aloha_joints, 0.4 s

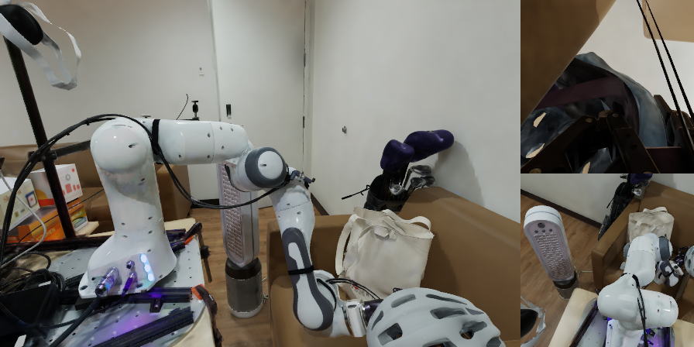R joints 7 96 -23 -78 -129 87 -160, 660 -309 53, 71 -57 41, 56 81 15, 33. Camera 118 -638 563, 29 91 -30, 95 -32 -4
[0.122, 1.675, -0.403, -1.356, -2.252, 1.526, -2.786, 0.38]

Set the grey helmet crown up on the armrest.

[0.134, 1.672, -0.411, -1.369, -2.263, 1.543, -2.785, 0.37]
